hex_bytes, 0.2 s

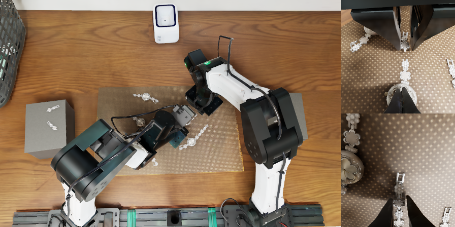R 127 882 354, 1 100 -3, 70 -3 -71, 11. L 73 881 311, 61 56 56, 68 0 -73, 1. Camera 903, 3 93 36, 100 -3 0

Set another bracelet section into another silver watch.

8008008007FB808808EBD800800800800800800FD0
